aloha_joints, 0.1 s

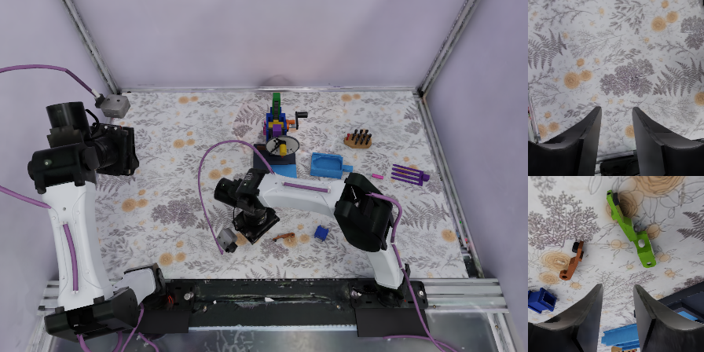R joints 64 118 91 -64 0 -69, 191 15 61, 0 -1 -100, 73 68 -1, 31. L joints 14 63 86 -71 17 17, 239 327 311, 69 -12 -71, -17 -99 1, 30. Camera -192 20 958, 51 0 -86, -1 -100 0
[0.237, 1.102, 1.501, -1.241, 0.295, 0.292, 0.35, 1.122, 2.054, 1.590, -1.121, 0.001, -1.202, 0.35]

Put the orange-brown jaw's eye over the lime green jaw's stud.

[0.237, 1.102, 1.501, -1.241, 0.295, 0.292, 0.35, 1.149, 1.972, 1.536, -1.131, 0.001, -0.922, 0.35]
